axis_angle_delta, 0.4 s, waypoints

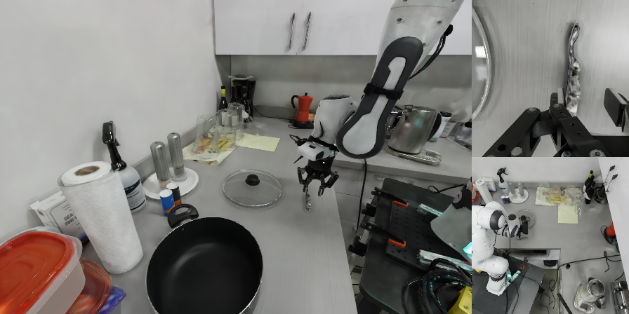R 383 32 49, 0 -1 -100, -91 -42 0, 45. Camera 253 641 494, 55 -68 -48, -78 -63 1

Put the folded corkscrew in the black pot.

position: 0.9 0.2 -3.5; rotation: 0.57 0.37 0.73 0.7; gripper: 4.6
